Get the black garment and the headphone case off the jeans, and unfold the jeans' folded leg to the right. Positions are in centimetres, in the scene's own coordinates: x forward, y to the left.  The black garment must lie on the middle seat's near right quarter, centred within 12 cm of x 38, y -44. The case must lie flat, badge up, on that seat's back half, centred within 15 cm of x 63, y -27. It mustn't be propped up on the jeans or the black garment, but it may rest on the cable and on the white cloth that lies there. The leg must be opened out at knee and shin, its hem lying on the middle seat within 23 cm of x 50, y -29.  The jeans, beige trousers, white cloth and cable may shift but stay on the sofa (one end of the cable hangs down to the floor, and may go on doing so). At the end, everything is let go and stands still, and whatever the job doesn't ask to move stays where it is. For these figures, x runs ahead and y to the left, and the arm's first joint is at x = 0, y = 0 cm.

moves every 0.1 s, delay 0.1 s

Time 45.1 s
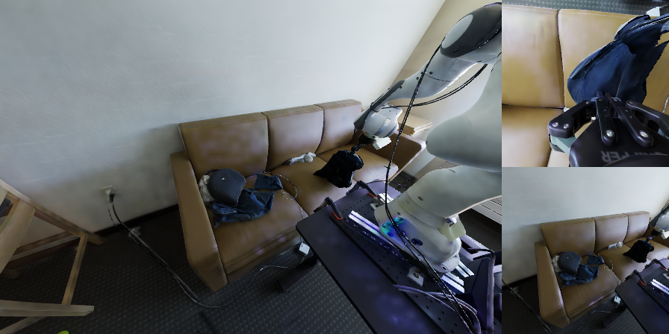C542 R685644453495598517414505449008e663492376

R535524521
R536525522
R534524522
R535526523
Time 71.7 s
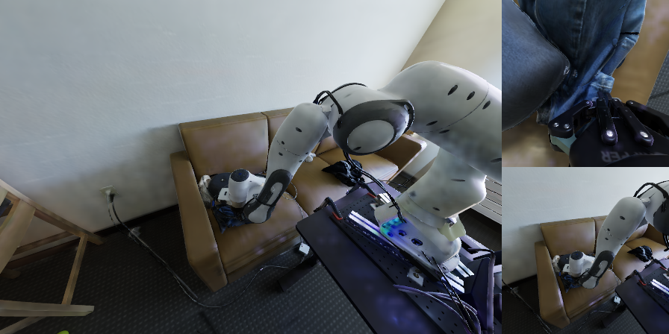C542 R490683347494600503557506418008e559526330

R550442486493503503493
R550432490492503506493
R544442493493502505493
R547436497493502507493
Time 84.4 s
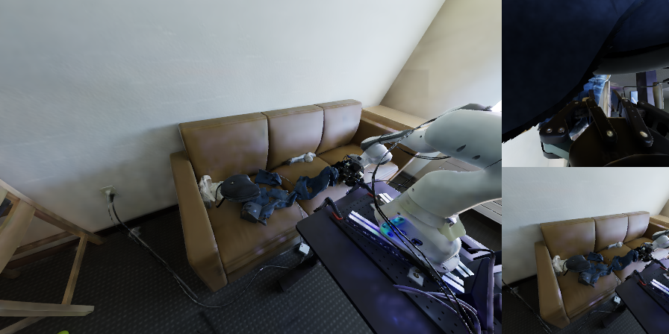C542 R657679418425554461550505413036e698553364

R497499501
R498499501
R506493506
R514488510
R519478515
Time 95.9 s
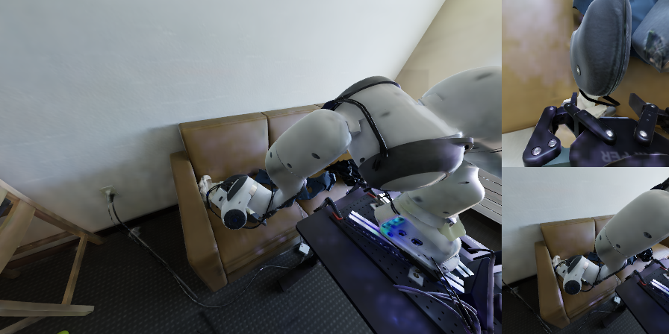C542 R479664369487567573519574436090e557528307

R503507500
R501503500
hold
hold
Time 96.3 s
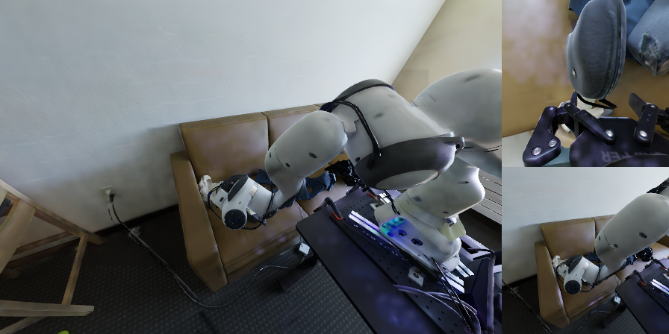C542 R480666369488568572520573435090e557528308

hold
hold
hold
hold
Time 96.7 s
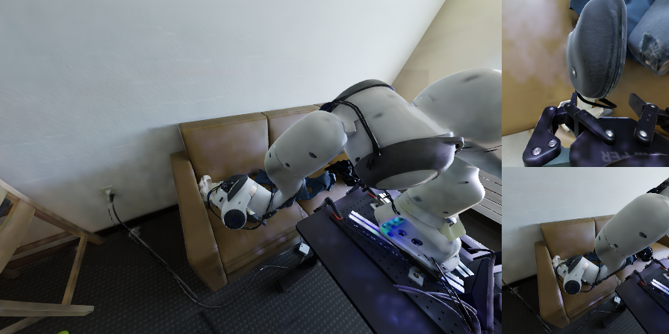C542 R480666369488568572520573435090e556530309

R498508510
R495517520499500501500
R492525529
R490529531498500502500
R489528526498500503500
R488526516498499503500
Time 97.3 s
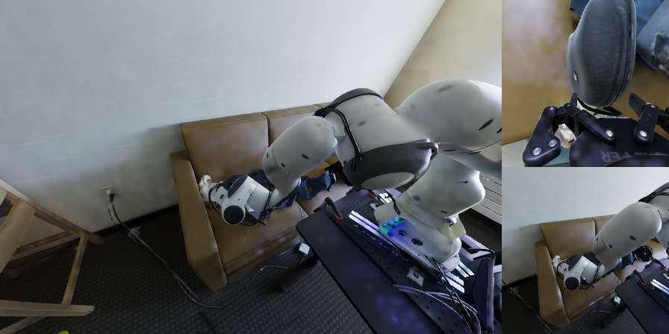C542 R480671378490568573519573435090e556535313

R488525509498498502500
R489519502498497502500
R490517501499497502500
R491516502500498502500
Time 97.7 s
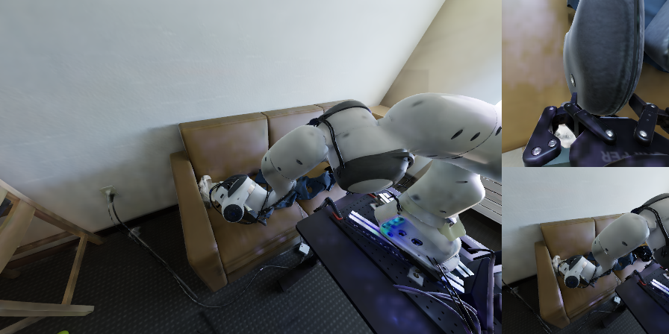C542 R478676381489567573518574435090e557542316

R492514502501498502500
R493512505508498504500
R494510508516498505500
R494507507515498505500
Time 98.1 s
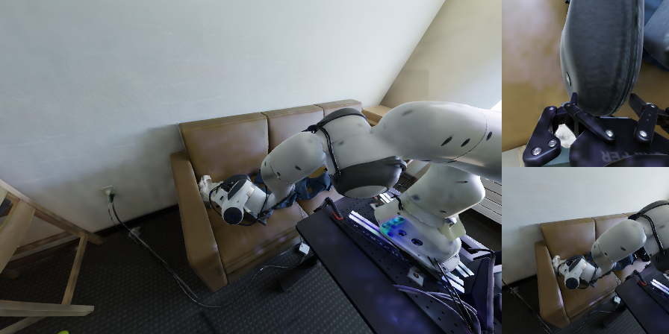C542 R478678382489564576518577438090e557547315

R493507505519497507500
R492506506522496508500
R492506505518496507500
R491506502512495506500e508529497
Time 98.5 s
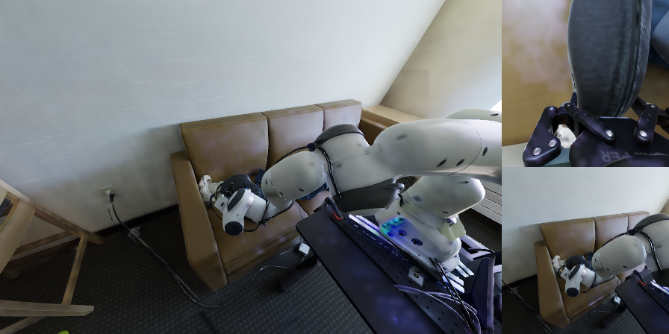C542 R478679384487549587516587453090e559555311

R491505500506496505500e505517502
R492504500503496504500
R493503499501497504500
R493504498500497504500
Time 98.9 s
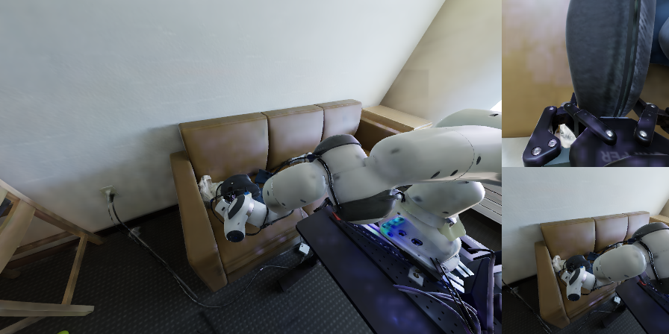C542 R477679385485543589515590459090e560560310

R495504498500498503500
R497503498
R498503499
R500502499
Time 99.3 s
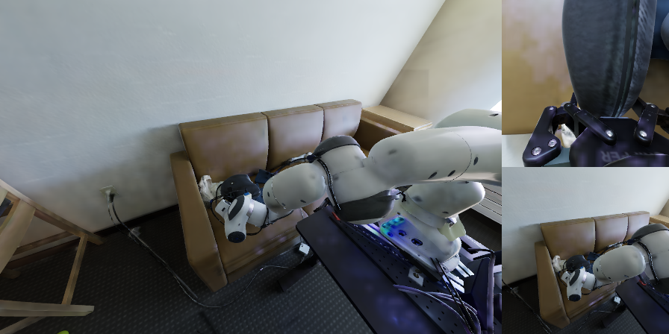C542 R476680384482542589513590459090e560561310

hold
hold
hold
R501501500499500499460
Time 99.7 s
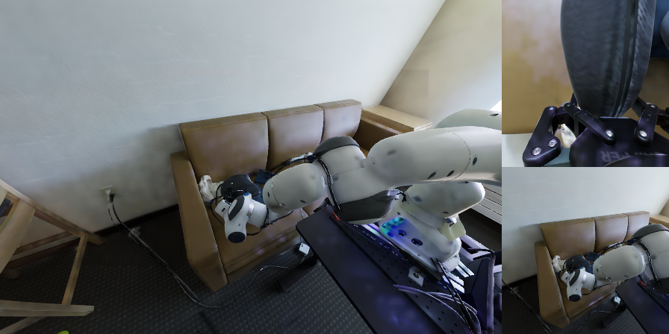C542 R476680384482542589513590459090e560561310

R501501500499500499460
R502501500499500499460
R502501500499500499460
R502501501499500499460
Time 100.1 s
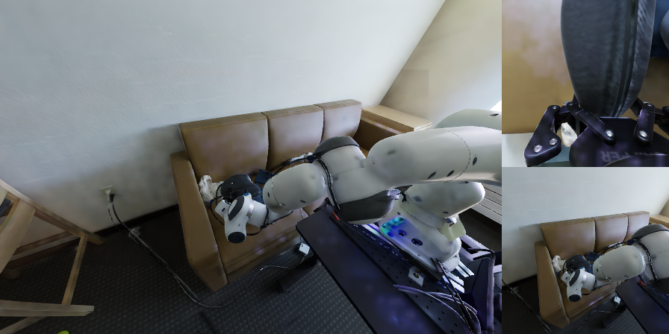C542 R476680384482542589513590459084e560561310

R502501501499500499460
hold
hold
hold
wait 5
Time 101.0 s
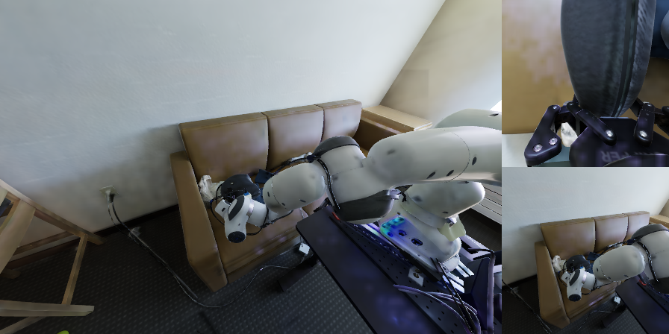C542 R476680384482543588513590459084e560560311

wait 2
R501488497
R501475494
R501463491
R500452488
R498442486503500501490
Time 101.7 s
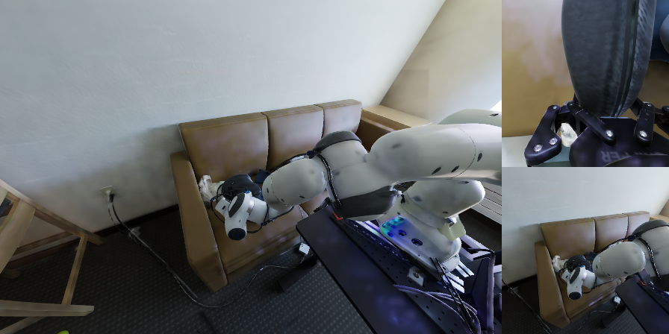C542 R477678384483547587515588455084e559555310

R497435486505500502490
R502430492506500502490
R507428498507501502490e497437481
R520428512509507504490
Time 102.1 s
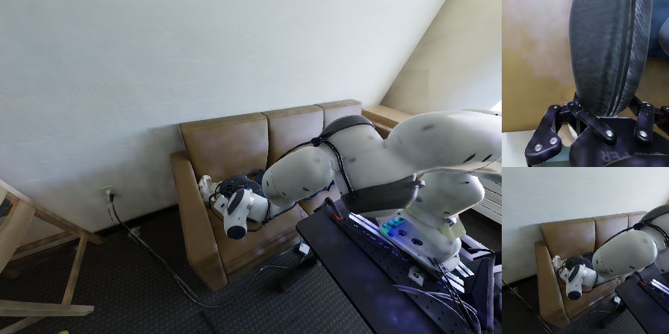C542 R477668379483548586515587454082e557543306

R532428523510512505490
R533436526511513505490
R528443524511511504490
R521450520511509504490
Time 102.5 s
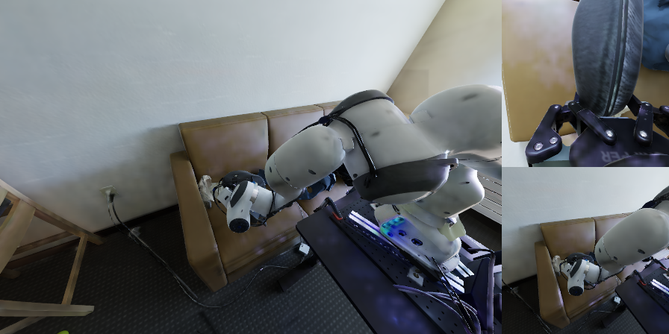C542 R486658384490547588510588454081e557532305

R514455517511508504490
R509458515511507504490
R506459514510506504490
R504460514510506504490
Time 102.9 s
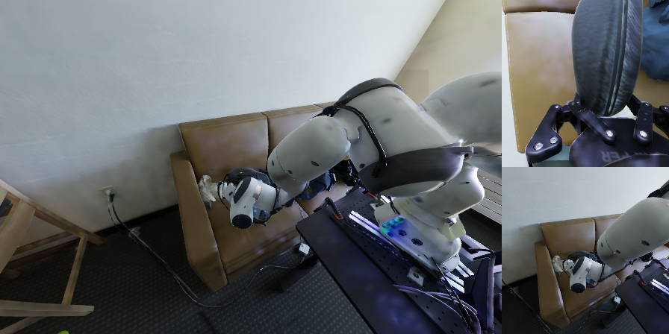C542 R491656386494546588507589454080e557528305

R504460514510506504490
R503460515511506503490
R502461514511505503490
R500462512510505503490
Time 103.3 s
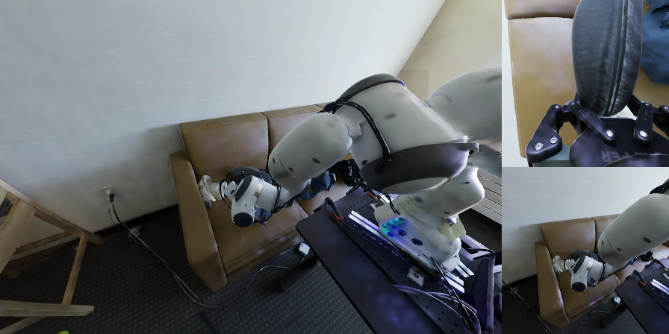C542 R493654388495546589506589455080e557527305

R498463511510504503490
R497464510510504503490
R496464510510504503490
R496465510510504503490
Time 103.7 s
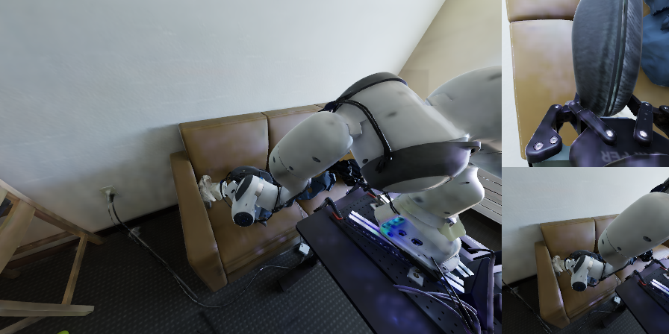C542 R494654388496546589505589455080e557526305

R496465509510504503490
R495468508509503503490
R497476505507502502490
R500486503505501501490
